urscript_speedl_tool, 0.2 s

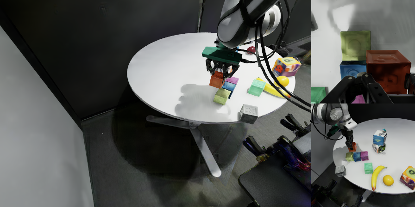R 255 447 575, -1 100 0, -79 0 61, 45. Camera 542, -6 71 70, 100 8 0

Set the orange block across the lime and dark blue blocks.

speedl(in_tool([-0.015, -0.054, 0.045, -0.02, 0.00, 0.00]), a=5)
rq_move(240)
